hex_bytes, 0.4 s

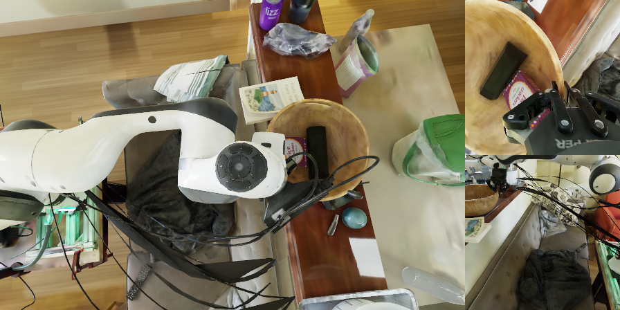R 125 631 63, 34 94 4, -75 29 -60, 15. Camera 1354, 0 98 21, 100 0 0

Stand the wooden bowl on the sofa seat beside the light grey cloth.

8057FC7D7800800800FF7
